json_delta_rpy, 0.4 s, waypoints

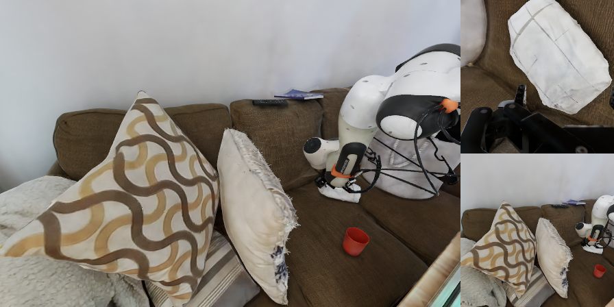R 559 -204 118, -2 -67 -74, -1 74 -67, 88. Camera 138 671 791, 69 -45 -56, -51 -86 6

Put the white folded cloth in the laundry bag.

{"arm": {"position": {"x": 10.9, "y": -7.6, "z": -36.1}, "rotation": {"roll": -0.1, "pitch": -0.4, "yaw": -0.3}, "grip": 1.00}}
